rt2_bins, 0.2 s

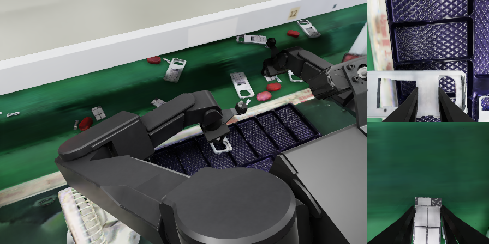R 614 -371 19, 54 -2 -84, -3 -100 0, 37. L 359 -1 78, 1 -30 -95, -100 5 -3, 27. Camera -59 288 747, 59 -25 -77, -39 -92 0

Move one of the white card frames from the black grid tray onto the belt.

0 128 128 128 128 128 128 170 142 141 129 128 127 132 201
